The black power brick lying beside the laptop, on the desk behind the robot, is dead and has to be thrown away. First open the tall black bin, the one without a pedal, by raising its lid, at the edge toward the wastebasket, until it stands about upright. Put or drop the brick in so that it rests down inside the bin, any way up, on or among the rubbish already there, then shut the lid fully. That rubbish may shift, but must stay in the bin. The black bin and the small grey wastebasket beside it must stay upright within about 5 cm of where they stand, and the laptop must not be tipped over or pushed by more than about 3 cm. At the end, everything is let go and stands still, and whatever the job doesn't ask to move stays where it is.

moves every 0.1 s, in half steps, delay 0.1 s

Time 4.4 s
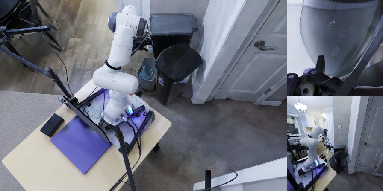C563 R522850534578562488439579510087e481715469

R511498517496496492500
R509494514498498494500
R509492512498498494500
R509490510498498494500
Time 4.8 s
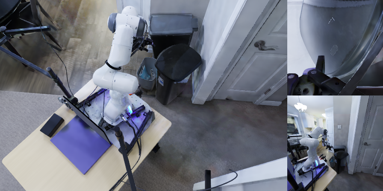C563 R523851535579561488440579510087e480717470

R510490508496498494500
R508494508
R504498506
hold
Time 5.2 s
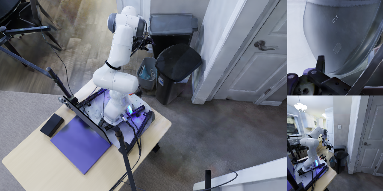C563 R524850536580559488442581509087e480717470

hold
hold
hold
hold
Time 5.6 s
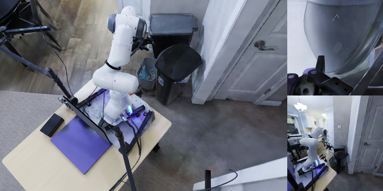C563 R524850537580558488442581508087e479719471

hold
R520520505
R537542512
R549556516
R557574523
R559584527502502506500
R561588531504502506500
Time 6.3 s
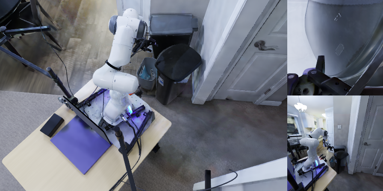C563 R531856538582556487444583507087e481725472

R565588527504502506500
R569588523504500506500
R555572519504500506500
R549562514504500506500
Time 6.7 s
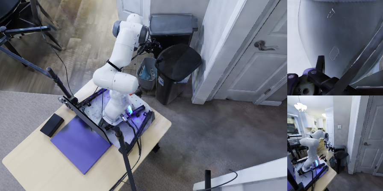C563 R541866539582556486444583508087e484735474

R546554510504498506500
R548550508504498506500
R550550504504498506500
R546532502504500508500
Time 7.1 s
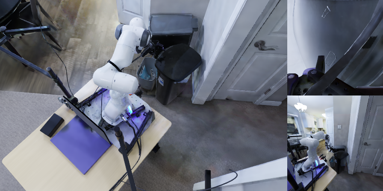C563 R548872539582556486444583508087e487742474

R538514504506500508500
R526490505507502510500
R518474505507502510500
R512452501509504514500
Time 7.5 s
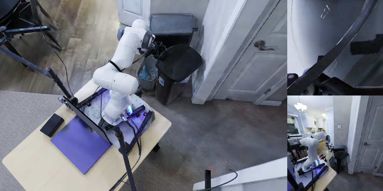C563 R554874539581557486444582510088e490744473

R510430495511506517500
R511402481517512523500
R512380467519516527500
R514366451522518531500
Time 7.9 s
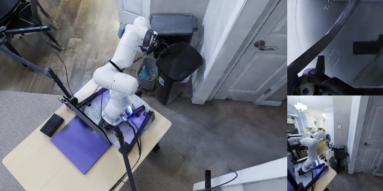C563 R557867541578561487441579515088e492737471

R517360437522520531500
R520364423524520533500
R518370415522520533500
R516382411522520533491
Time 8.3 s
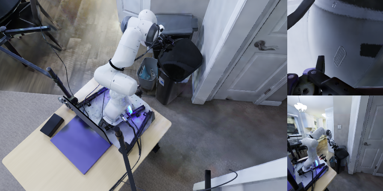C563 R563848538570571488434570529088e498718464

R515392409520518531491
R523394399524520533482
R530392389526522535489
R540394380528522535481
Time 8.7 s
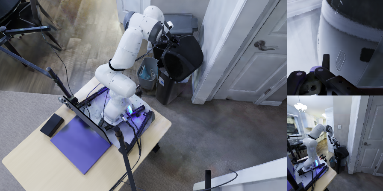C563 R571833528559580490430557543071e503702452

R548398374530522536490
R542416384528518531490
R533434396525516527500
R525448409521514523500
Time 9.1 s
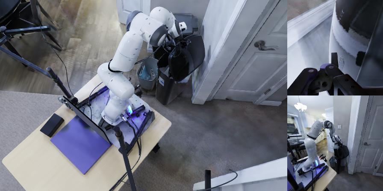C563 R583820512546589496428540557056e507690437

R520460419521514521500
R522464423521512521500
R528466423521512519500
R532470423521512519500
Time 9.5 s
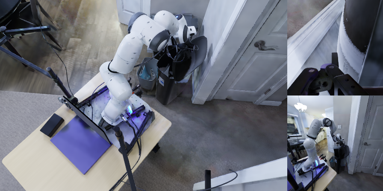C563 R590815501536593500429528565056e509686427

R534474426519512517500
R527480435519512515500
R523482443517510513500
R512476453515508511500
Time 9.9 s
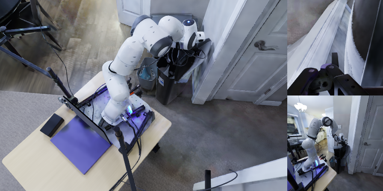C563 R599813490529596505431517571056e512685420

R506468460514508509500
R491448474512506507500
R479428481508504502500
R463396482506502502500
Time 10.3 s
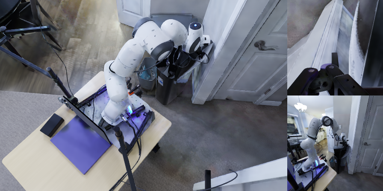C563 R602810485525597509433510573056e513683415

R451372476
R449380471
R454398468
R459438470
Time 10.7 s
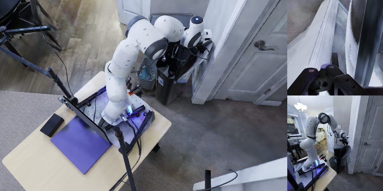C563 R600795485524596512433508573056e506678412

R467470472
R475490477
R481496481
R483496483
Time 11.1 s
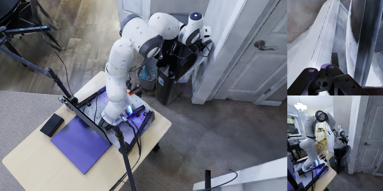C563 R597790483524596511432509573056e500674411

R485494485
R487492487
R491490490
R492492496
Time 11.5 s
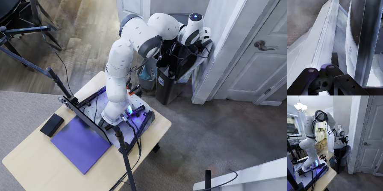C563 R596790482523597511433508574056e499674410

R496496498
hold
hold
R504502502
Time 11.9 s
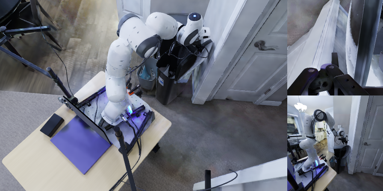C563 R595789481524597511433508574056e497673410

R504502502
R504502504
R504502504
R504502504
R504502504
R504502504
R504502504
R504502504
R504502504
R504502504
R504502504
R504502504
R504500502
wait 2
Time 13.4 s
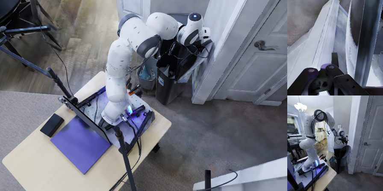C563 R595790481524597511433508574056e498673410

hold
hold
hold
R475486511496496502531
R451472522492492506531
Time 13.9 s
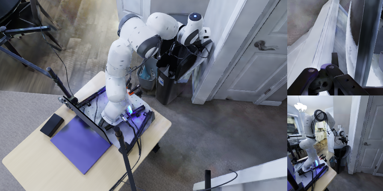C563 R595789482524597511433508574058e498673410

R435464525488490507529
R419452526485490511520
R413442522483490511512
R411438520483488511500
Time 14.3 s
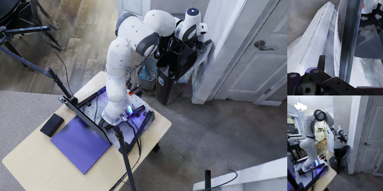C563 R588787487519598508430508571086e495672411

R409438518483488511500
R409440518483488511500
R409442518483488511500
R411444518481488511500
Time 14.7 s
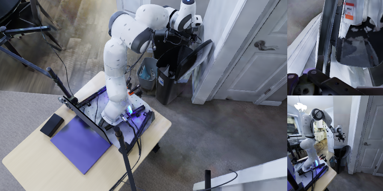C563 R575779493513599503425508565087e488670412

R411444518481488513500
R413444518483488513500
R413444520483488513500
R415442520483488511500
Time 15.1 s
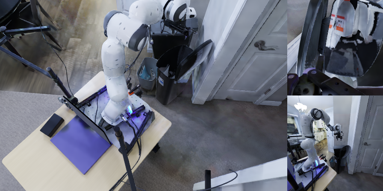C563 R563772498507600496420508560087e484669413

R415444520483488511500
R413444518483488511500
R413444518483488511500
R415444516483488511500
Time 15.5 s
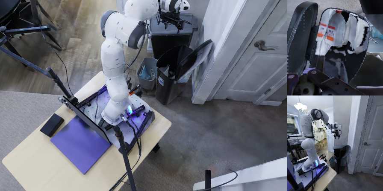C563 R550765503502599489416507553087e481669415

R415444514483488511500
R413446512486488509500
R413448512486488509500
R411448510486486509500
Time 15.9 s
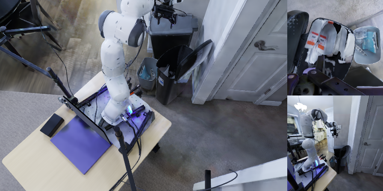C563 R537758506498598482412506546087e479669416

R412448506484486509500
R412450504484484509500
R412452502484484507500
R412454500486482507500
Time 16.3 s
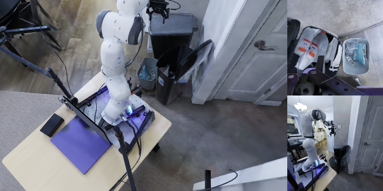C563 R524751509495597475408505538087e478669418

R412456498486482507500
R410456494486480505500
R410456490486480505500
R411456488486480505500
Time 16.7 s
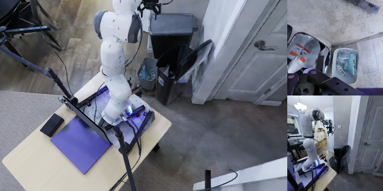C563 R510746510495595469404504528087e475669419

R411458482486480503500
R413458478488478501500
R413458474488478501500
R413458468488476499500
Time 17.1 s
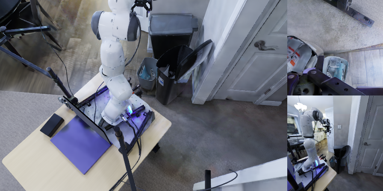C563 R496741509496593463401503516087e473668419

R412458464488476497500
R414460462490476498500
R414462458490476496500
R416464454490476496500
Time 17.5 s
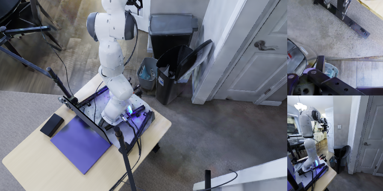C563 R482737507500591458400502503087e468668418

R418464452492476496500
R418468450492474494500
R421470446492474494500
R421474444492474492500
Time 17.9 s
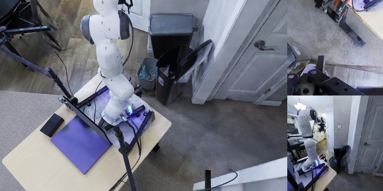C563 R468732503506590456401501488087e463667416

R421476440492474492500
R423478440492474492500
R425478440492474492500
R427480442492474492500
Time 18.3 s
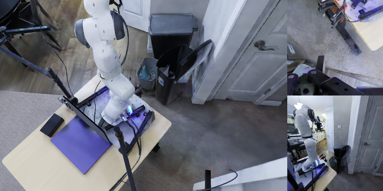C563 R454728497514588455404501474087e457667412

R427480442494474492500
R427480444494476492500
R427480442494474492500
R427478442494474492500
